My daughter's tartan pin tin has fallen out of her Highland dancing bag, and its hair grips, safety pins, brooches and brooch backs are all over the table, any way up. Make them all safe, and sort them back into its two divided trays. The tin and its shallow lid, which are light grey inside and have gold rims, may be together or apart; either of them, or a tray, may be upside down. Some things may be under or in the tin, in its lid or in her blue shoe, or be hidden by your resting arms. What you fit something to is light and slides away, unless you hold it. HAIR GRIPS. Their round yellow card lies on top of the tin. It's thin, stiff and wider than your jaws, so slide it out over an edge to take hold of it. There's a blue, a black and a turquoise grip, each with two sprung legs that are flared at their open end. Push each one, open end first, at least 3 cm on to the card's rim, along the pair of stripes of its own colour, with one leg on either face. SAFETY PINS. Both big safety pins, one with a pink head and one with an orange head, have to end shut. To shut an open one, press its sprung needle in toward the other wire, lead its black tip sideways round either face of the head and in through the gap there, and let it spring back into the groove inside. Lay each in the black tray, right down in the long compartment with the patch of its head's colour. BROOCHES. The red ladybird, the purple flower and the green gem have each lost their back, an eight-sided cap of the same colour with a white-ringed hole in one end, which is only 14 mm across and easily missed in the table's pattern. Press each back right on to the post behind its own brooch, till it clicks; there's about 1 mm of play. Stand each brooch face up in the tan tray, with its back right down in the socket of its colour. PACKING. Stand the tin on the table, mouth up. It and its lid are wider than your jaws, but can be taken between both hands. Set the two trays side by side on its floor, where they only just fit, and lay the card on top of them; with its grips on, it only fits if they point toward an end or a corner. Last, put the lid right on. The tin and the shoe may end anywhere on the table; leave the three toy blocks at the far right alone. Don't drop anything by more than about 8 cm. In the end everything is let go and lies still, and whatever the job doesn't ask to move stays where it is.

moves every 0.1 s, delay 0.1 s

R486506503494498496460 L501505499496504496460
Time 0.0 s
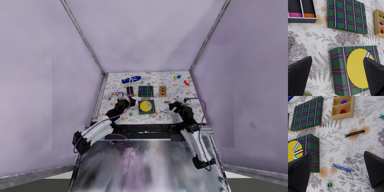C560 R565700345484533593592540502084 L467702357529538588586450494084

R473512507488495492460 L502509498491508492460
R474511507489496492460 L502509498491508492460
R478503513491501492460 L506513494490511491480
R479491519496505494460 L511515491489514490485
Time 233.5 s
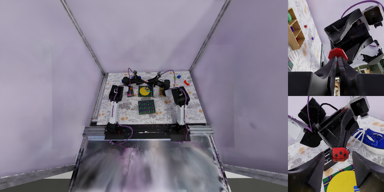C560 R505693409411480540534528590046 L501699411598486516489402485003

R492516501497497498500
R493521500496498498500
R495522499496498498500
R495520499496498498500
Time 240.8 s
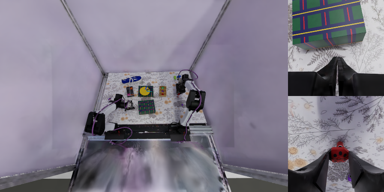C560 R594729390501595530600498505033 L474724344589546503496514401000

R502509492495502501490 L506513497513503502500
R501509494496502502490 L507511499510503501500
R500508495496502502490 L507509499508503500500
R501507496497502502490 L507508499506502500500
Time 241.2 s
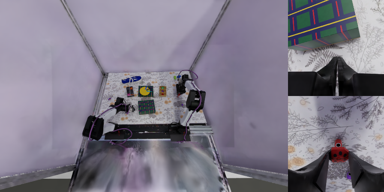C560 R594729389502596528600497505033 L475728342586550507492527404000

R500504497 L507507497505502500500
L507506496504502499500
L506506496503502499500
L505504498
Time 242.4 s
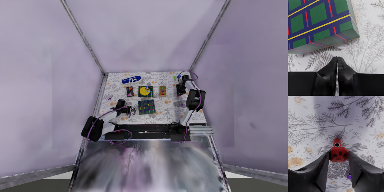C560 R595731388502597525600498503033 L477732341585552510489536407000

L502498498
L502498498
L501499498
hold
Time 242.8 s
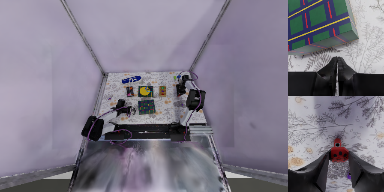C560 R595731388501597525600498503033 L477731341586550509489535407000

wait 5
R498501501
R497503501500499500490
R497505501
R497506501499499500490
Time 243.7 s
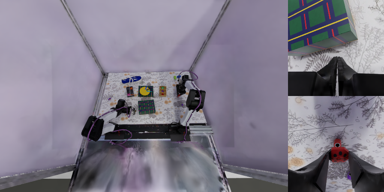C560 R595731388501597526600498503033 L478731340586550508489535407000

R498506500
R498506499
R498506499
R498506499
R498506499
R498506499
R498506499
R499506499
R499506499
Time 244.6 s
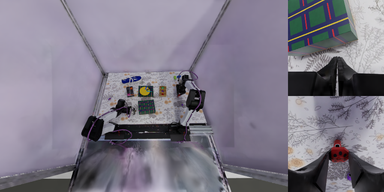C560 R595731389501597526600498503033 L478731340586550508489535407000

R499505499
R499503499
hold
hold
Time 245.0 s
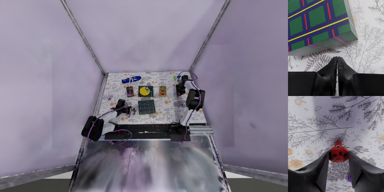C560 R594733389501597525600498503033 L478731340586550508489535407000

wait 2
R501502499
R501504499499500500490
R500505500
R501505500498500500490
R501506500
R501506500
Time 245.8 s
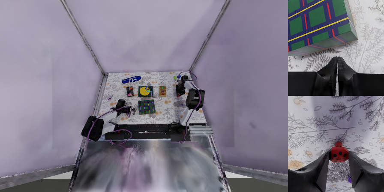C560 R594734388501597523600498503033 L478731340586550509489535407000

R501503501
hold
hold
hold
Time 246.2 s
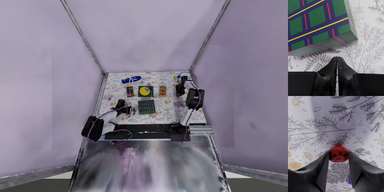C560 R594735388501597523600498503033 L478731340586550509489535407000

hold
R501503499499500500490
R500505499
R500506498498500500490
R500507497
R500508497
R500510496497500500490
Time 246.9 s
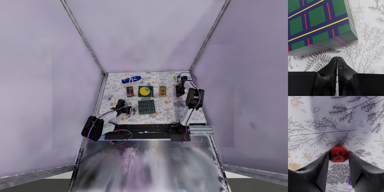C560 R594736388501597522600498503033 L478731340586550509489535407000

R500510496
R500509496
R500509496
R500509496
R500509496
R500509496
R500507496
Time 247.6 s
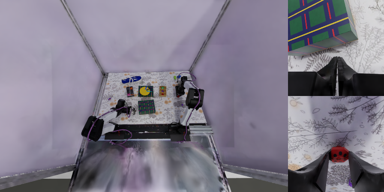C560 R594737388501598522600499503033 L478731340586550509489535407000

R500505496
R500506496
R500506496
R500505496
R500505496
R500505496
R500505496
R500505496
R500505496
R500505496
R501502498499500500490
R501499501501500500490
R501492500
R501484500
R501477500
R501470500
R501470502
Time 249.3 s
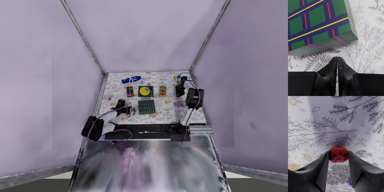C560 R594737387500598520600499503034 L478731340586550509489535407000

R501473504503500499490
R501477504503500499490
R501479504504500499490
R502479505504500499490
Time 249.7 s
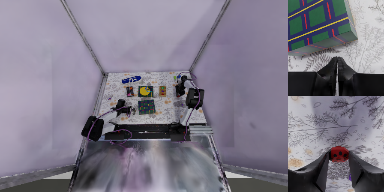C560 R594735387500598518600499503034 L478731340586550509489535407000

R502479506505500499490
R502480506505500499490
R501483505504500499490
R501487503503500500490
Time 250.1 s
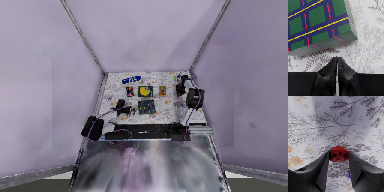C560 R594731388500598521600499503034 L478731340586550509489535407000

R501494502
hold
R500503498
R500503499
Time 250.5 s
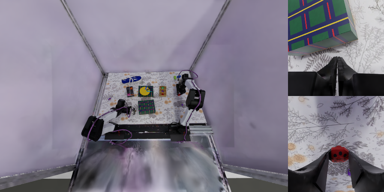C560 R594729389501597523600498503034 L478731340586550509489535407000

R500503499
R500503499
R500503499
R500503499
R500503499
R499503499
R499503499
R487485501500501500490
R476468503
R464463505500503500490
R457462509502505500490
R458471505501507500490
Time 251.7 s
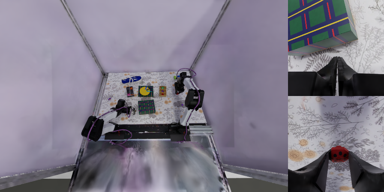C560 R585722391499597524600500505034 L478731340586550509489535407000

R459481502500508500490
R460486504500509499490
R460492506500509499490
R459501508500509499490
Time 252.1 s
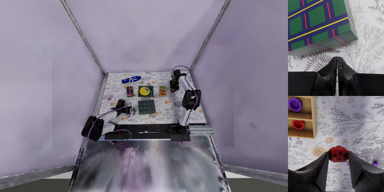C560 R573717392499597524600500503034 L478731340586550509489535407000

R461512509499509499490
R465519508498509498490
R476517508499508498490
R483516510501507498490
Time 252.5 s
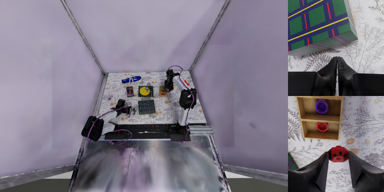C560 R560720392500597522600500500034 L478731340586550509489535407000

R489515512503507498490
R491517512503506498490
R491519510502505498490
R492520507501504498490
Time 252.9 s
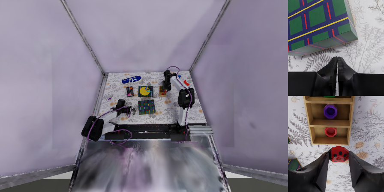C560 R556722394501597524600500496034 L478731340586550509489535407000

R494520505500504498490
R496520503499503498490
R496520503499503498490
R496520502499503498490
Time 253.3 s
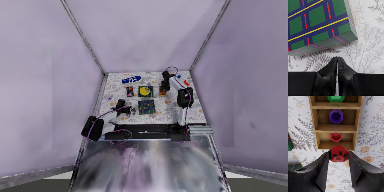C560 R553724395501597525600501495034 L478731340586550509489535407000

R496519502499503498490
R498517501499503497490
R500515501499503497490
R501513501499502497490
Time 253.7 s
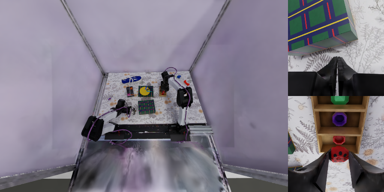C560 R552727396501597525600501494034 L478731340586550509489535407000

R501512500499502497490
R501512500498502497490
R501512500498502497490
R501511500498502498490
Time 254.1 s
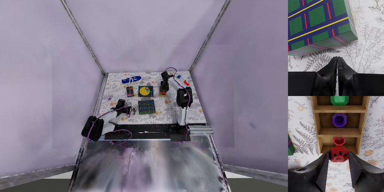C560 R552727396502597525600500493034 L478731340586550509489535407000

R501507500
hold
hold
hold
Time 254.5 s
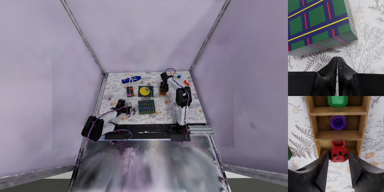C560 R552730396503597524600498492034 L478731340586550509489535407000

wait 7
R500501500
R500504499501499500490
R500505500
R499504501
R499500503
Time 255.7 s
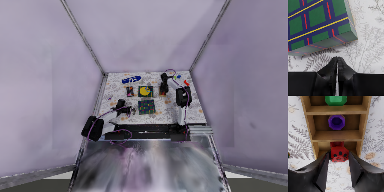C560 R552732395504597522600498492034 L478731340586550509489535407000

R498501504
R499502502
R499502502
R499503502
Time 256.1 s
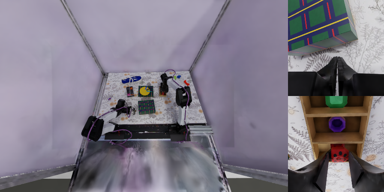C560 R552733395504597523600498492034 L478731340586550509489535407000

R499501502
R499500502
R499499502
R499500502
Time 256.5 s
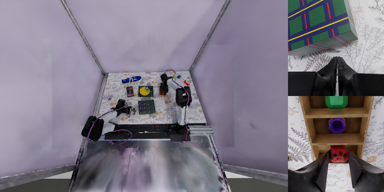C560 R552734395504597524600498492034 L478731340586550509489535407000

hold
R499503502
R499506501
R499508501
R500511500
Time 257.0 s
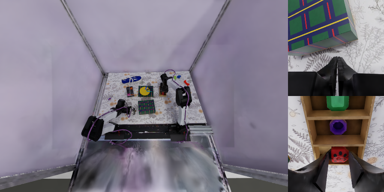C560 R552734396503597525600499492034 L478731340586550509489535407000

R500509501
R500507501
R500506500
R500506500
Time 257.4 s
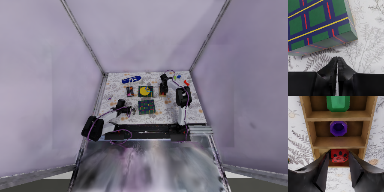C560 R552735396503597525600499492034 L478731340586550509489535407000

R500506500
R500506500
R500505500
R500504500
R500502500
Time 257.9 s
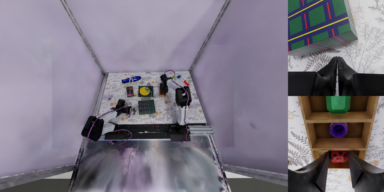C560 R552736396503597525600499492034 L478731340586550509489535407000

hold
hold
R500499500500500500514
R500498500500500500507
R500498500500500500507
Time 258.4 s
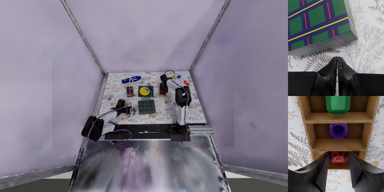C560 R552736396503597525600499492038 L478731340586550509489535407000

hold
R500495499
R500491499
R500487498
R501484497
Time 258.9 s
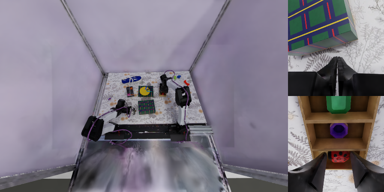C560 R552737396503597524600498492041 L478731340586550509489535407000

R501470498
R500456500
R494456488503499501500 L501502501500506498500
R490464473503498501500 L502504501500511497500
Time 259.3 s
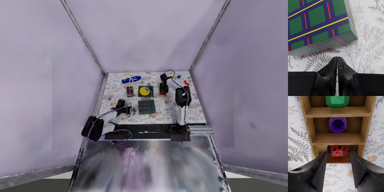C560 R552733395504597523600498492041 L478731340586550508489535407000

R488474459502498501500 L504504500499515495500
R489482460505493503500 L508500501501520492500
R491487469510488505500 L511497500503524489500
R492490478514484507500 L510496498502520490500
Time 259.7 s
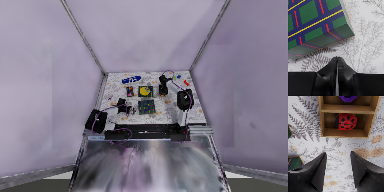C560 R548729384502597523600498499041 L477735341587550497478532408000

R489489486517480509500 L507494495502514492500
R485487492519477511500 L505491493502508493500
R483487494520475511500 L505491495501505494500
R483488494520474511460 L504491498500503495500
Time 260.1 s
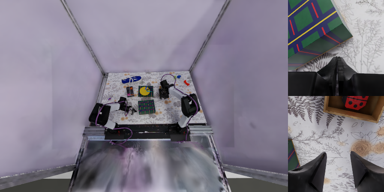C560 R548730375493595532599502515041 L479736341588546487468535412000

R483489495520473511460 L504492500500502495500
R483489495519473511474 L503493500499501496500
R484488496519473511500 L502496501
R484488496520473511500 L501498500
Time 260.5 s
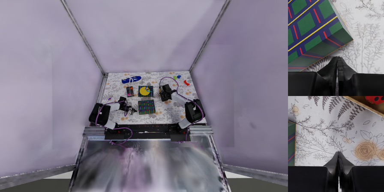C560 R546731370478589540592506538000 L479734340589543485468537413000

R484488495520473511500
R483488494520473511500
R483487495520473511500
R484487495520473512500
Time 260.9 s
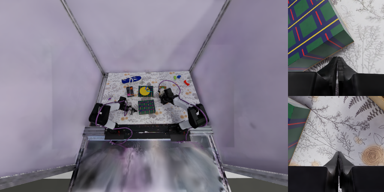C560 R542732364460581543578506562000 L480734340590542485468537413000

R485487495520473512500
R485488494520472512500
R484487493520472512500
R483487493520471512500
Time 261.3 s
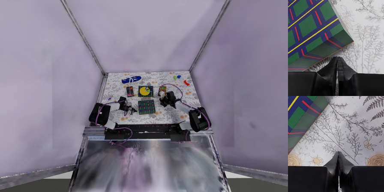C560 R541733361446573542564503577000 L480734340590542485468537413000

R484487492520471512500
R484487491520471512500
R484488489520471512500
R484488488520471512500
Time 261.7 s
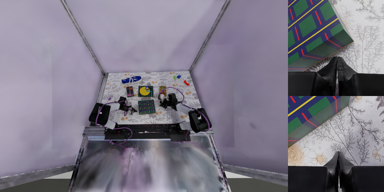C560 R538734356430562535541496591000 L480734340590542485468537413000

R484488488520471512500
R485490487520471512500
R486493485519471512500
R486495483518471511500
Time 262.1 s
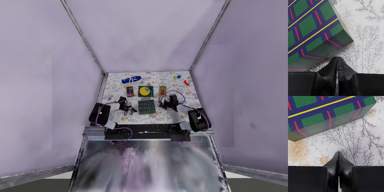C560 R535734353418552525519484597000 L480734340590542485468537413000

R486495483517471511500
R486494483516472512500
R488494484514474511500
R490492486512478511500
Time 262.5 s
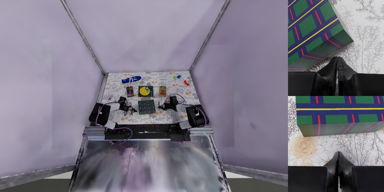C560 R533736349412546512499474596000 L480734340590542485468537413000

R490489490511480511500
R490488492510482511500
R490489492509483510500
R491489491508485510500
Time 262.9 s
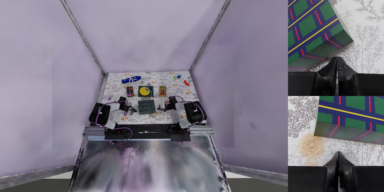C560 R531738347409542500484464592000 L480734340590542485468537413000

R492488492505489509500
R494487494502493508500
R495487496500495507500
R495487498499497507500
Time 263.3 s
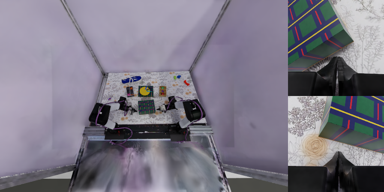C560 R530738345409540494476458588000 L480734340590542485468537413000

R495487498499497507500
R495488498498498507500
R496489499498499506500
R497491500499499505500
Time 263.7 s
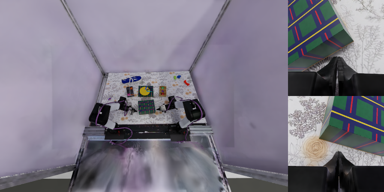C560 R530736345408538492475458587000 L480734340589542485468536413000

R499494499499500503500
R500497500
hold
hold
